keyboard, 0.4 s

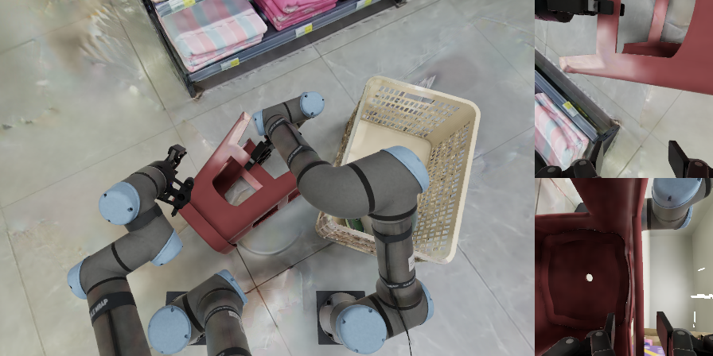R -60 982 335, -67 18 -72, -13 -98 -13, 43. L -257 828 301, 10 80 59, -49 56 -67, 66. Camera 1271, 0 96 29, 100 0 0

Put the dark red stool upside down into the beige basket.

R> x40
